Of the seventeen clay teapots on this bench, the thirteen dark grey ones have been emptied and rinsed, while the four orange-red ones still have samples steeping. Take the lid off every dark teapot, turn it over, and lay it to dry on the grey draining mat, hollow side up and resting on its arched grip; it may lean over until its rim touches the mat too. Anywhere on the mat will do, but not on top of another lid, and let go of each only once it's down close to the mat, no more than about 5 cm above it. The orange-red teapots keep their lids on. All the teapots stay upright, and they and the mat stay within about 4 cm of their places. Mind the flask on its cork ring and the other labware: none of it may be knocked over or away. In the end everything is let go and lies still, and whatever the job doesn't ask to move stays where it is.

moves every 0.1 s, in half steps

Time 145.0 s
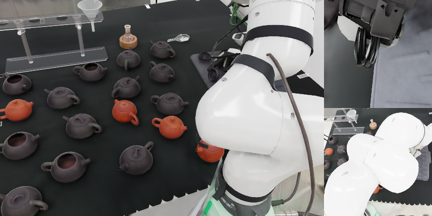C546 R557674464425560473465500594054e562560401

R498502504
hold
hold
hold
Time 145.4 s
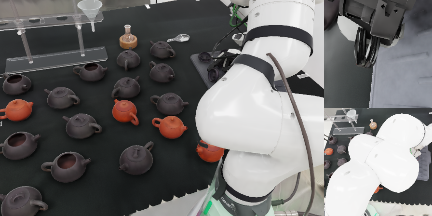C546 R556674464425560472465500594054e562561402

hold
hold
hold
R500498498500502498521
R500498498500500500521
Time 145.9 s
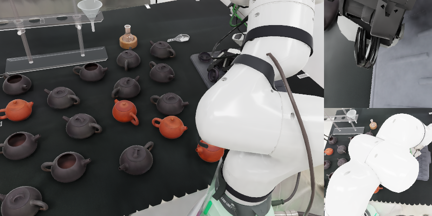C546 R557674464425560473466500594058e562561402

R500498498502500500515
R500498498502500500510
R500498498502500500507
R500498498502500500505
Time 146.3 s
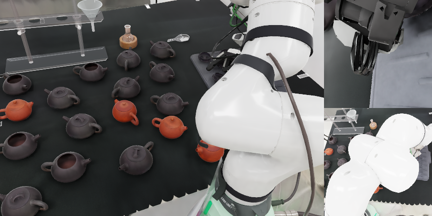C546 R557674464425560473466501594066e562561402

R500498498502500500505
hold
hold
hold
hold
